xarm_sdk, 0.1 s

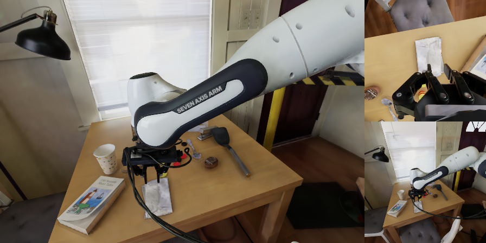R 766 122 106, 5 5 -100, 82 56 7, 36. Camera 469 435 536, 42 -78 -47, -89 -45 -6
arm.set_servo_cartesian([765.6, 122.3, 106.1, 175.9, -0.6, 124.5])
arm.set_gripper_position(351)

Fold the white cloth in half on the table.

arm.set_servo_cartesian([761.2, 118.0, 107.6, 176.5, 0.0, 125.8])
arm.set_gripper_position(346)
